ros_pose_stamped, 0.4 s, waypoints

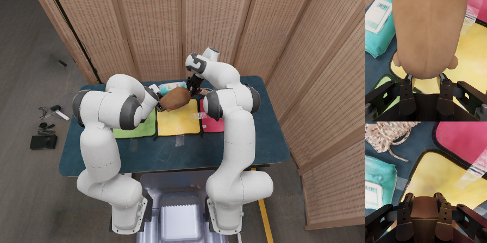R 667 -78 100, -20 40 -90, -87 -49 -2, 40. L 560 109 92, 25 -38 -89, -84 -54 -1, 40. Camera -190 -37 1149, 52 1 -86, 0 -100 -1
right_pose: {position: {x: 0.6668, y: -0.0777, z: 0.1004}, orientation: {x: -0.842, y: 0.488, z: 0.192, w: 0.124}}
right_gripper: {position: 0.0404}
left_pose: {position: {x: 0.5601, y: 0.1085, z: 0.0918}, orientation: {x: 0.851, y: -0.468, z: 0.209, w: 0.110}}
left_gripper: {position: 0.0399}

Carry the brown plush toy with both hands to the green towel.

right_pose: {position: {x: 0.6237, y: 0.0374, z: 0.0973}, orientation: {x: -0.844, y: 0.477, z: 0.213, w: 0.117}}
left_pose: {position: {x: 0.5334, y: 0.1867, z: 0.1136}, orientation: {x: 0.843, y: -0.480, z: 0.211, w: 0.120}}
left_gripper: {position: 0.0398}
